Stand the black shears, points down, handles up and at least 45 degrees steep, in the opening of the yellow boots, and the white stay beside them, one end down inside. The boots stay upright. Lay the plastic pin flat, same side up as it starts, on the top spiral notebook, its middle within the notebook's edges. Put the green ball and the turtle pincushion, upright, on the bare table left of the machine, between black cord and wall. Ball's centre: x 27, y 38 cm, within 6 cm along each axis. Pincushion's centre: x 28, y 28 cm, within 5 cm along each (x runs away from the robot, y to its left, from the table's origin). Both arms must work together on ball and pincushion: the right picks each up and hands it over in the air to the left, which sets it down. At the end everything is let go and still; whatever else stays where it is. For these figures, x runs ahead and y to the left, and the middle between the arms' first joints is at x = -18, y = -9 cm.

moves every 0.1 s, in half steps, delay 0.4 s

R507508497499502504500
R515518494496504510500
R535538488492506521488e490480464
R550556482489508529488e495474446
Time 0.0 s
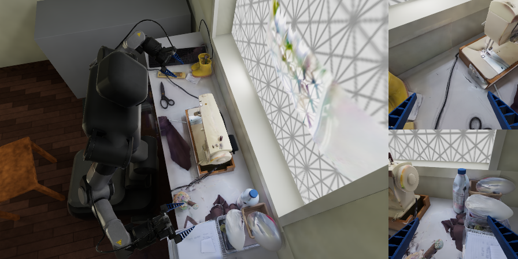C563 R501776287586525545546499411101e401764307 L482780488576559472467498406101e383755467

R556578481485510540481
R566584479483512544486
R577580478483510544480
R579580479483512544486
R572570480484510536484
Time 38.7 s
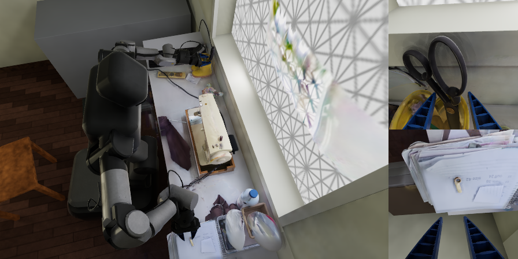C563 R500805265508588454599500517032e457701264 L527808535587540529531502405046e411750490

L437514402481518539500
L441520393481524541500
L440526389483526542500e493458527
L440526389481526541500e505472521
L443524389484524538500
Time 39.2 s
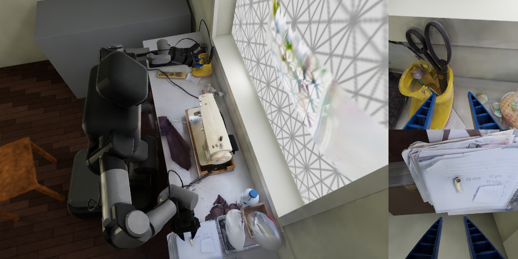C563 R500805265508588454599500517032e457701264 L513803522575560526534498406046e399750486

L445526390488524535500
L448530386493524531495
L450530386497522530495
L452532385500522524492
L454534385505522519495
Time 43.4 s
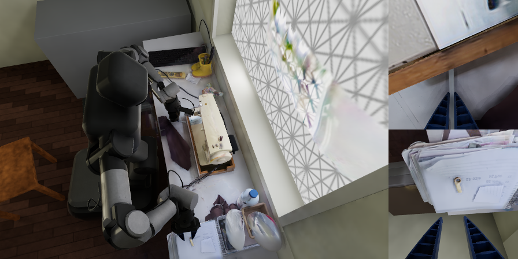C563 R500805265508588454599500517032e457701264 L478842440517599496484499401005e424755487

L491446567
L493420580502498498496
L515412592503492484496
L531416596502486476495
L536420599501482472495
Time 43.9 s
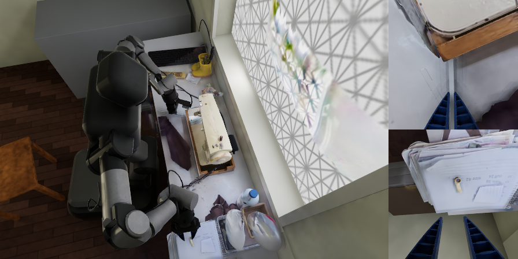C563 R500805265508588454599500517032e457701264 L474838452516599496484499401005e419743495

L544422601501480470495
L542426600503480468496e446426493
L544426601504480466496e422472483
L542428602504476464496
L546426603507476461496
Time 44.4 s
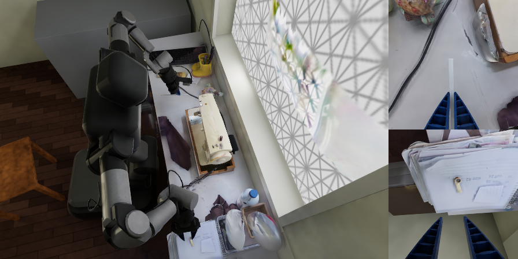C563 R500805265508588454599500517032e457701264 L482816475536593498495500400005e411715505

L546426601509476457496
L546426601510476455496
L549428597510476453496e443600450
L551426598512476449496e461622445
L551428594513476447496
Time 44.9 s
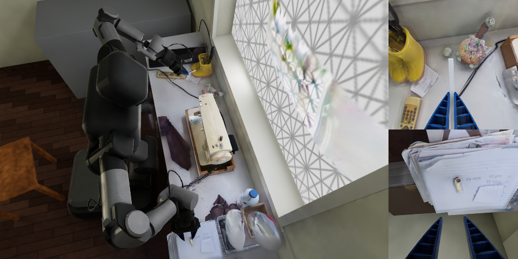C563 R500805265508588454599500517032e457701264 L495796500565576511514502401005e395710500

L551432596514476450495
L549450593514476450495
L547464593516476450495
L539488584515478456495
L536496575514480462495e603594440
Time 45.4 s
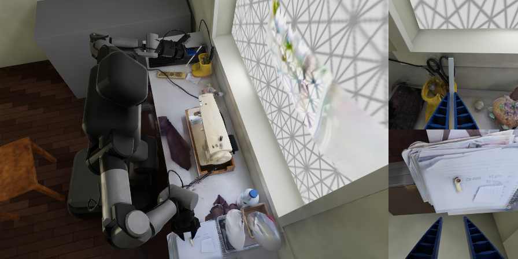C563 R500805265508588454599500517032e457701264 L507778525586539534535503407006e386735487

L526502553509484473496
L517498533501490480496
L508498515501496492496
L503500505
hold
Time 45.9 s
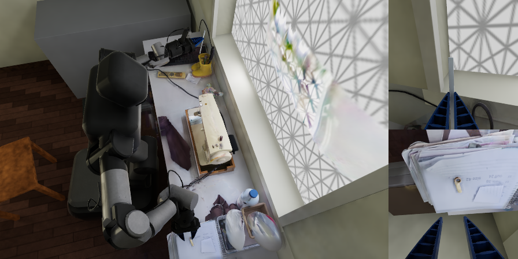C563 R500805265508588454599500517032e457701264 L517772547585499553553500415006e402763472

hold
L500514500
L500528498
L499554496
L497572493
L495584491
